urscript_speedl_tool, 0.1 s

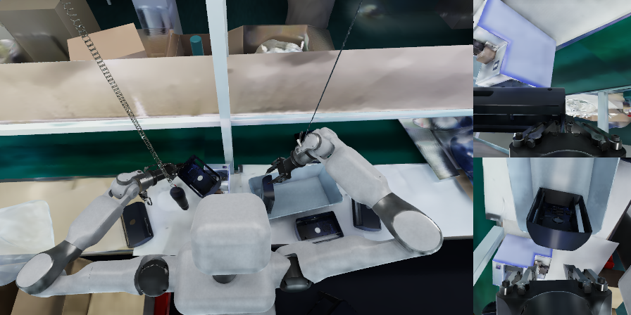R 112 914 454, -55 83 -3, 22 11 -97, 39. L -257 986 569, 66 43 61, -71 11 69, 5. Camera 1183, -2 85 52, 100 2 0

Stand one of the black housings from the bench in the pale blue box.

speedl(in_tool([-0.256, 0.011, 0.069, -0.14, -0.20, -0.44]), a=5) # right
rq_move(140) # right
speedl(in_tool([-0.133, -0.142, 0.074, 0.52, -0.08, 0.49]), a=5) # left
rq_move(255) # left
